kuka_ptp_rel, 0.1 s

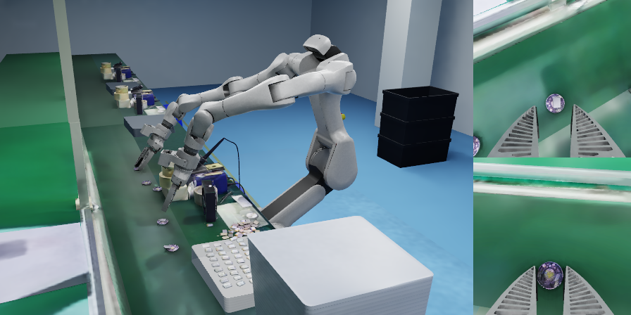R joints -28 -51 -37 -41 38 -32 32, 677 -542 18, 62 9 -78, 13 -99 -1, 44. L joints -22 27 114 -70 -118 43 18, 664 74 83, 36 -19 -92, -46 -89 0, 57. Camera 973 1684 865, -32 -88 -34, -94 35 0

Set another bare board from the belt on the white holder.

R: PTP_REL {A1 -0.56, A2 -0.20, A3 0.32, A4 -0.98, A5 0.37, A6 -0.23, A7 -0.92}
R: GRIP(35.0)
L: PTP_REL {A1 -0.02, A2 0.08, A3 -0.03, A4 -0.10, A5 -0.01, A6 0.03, A7 0.04}
L: GRIP(57.8)
